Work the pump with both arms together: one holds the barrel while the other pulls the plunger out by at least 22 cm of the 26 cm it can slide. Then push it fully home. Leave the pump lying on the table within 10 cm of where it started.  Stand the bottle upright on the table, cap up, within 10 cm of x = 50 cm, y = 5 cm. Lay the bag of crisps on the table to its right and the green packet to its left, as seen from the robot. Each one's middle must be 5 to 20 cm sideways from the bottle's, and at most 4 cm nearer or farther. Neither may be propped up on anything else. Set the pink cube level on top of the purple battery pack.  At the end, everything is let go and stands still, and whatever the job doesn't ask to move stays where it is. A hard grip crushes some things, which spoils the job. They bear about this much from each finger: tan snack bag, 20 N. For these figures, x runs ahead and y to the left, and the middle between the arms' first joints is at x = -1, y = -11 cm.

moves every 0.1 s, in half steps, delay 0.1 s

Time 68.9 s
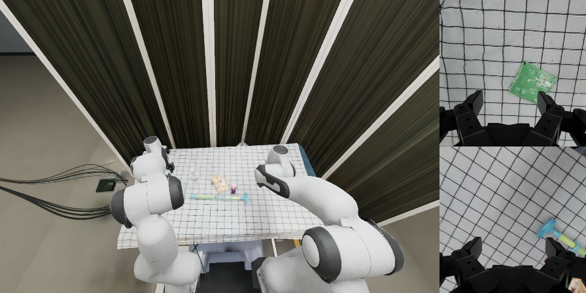C550 R575735373500600500416500446083e584618268 L410749398500600500600500502070e448628302

hold
hold
hold
hold
hold
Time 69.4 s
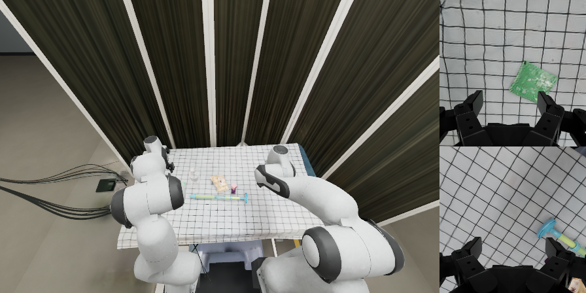C550 R575735373500600500416500446083e584618268 L410749398500600500600500502070e448628301

hold
hold
hold
hold
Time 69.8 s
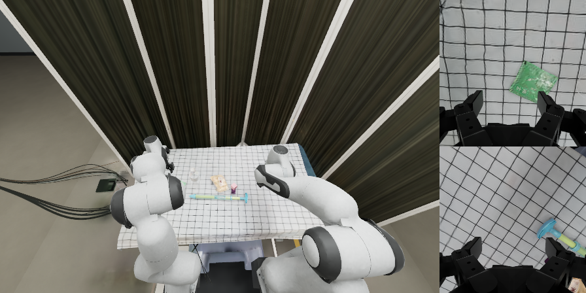C550 R575735373500600500416500446083e584618268 L409749398500600500600500502070e448628301

hold
hold
hold
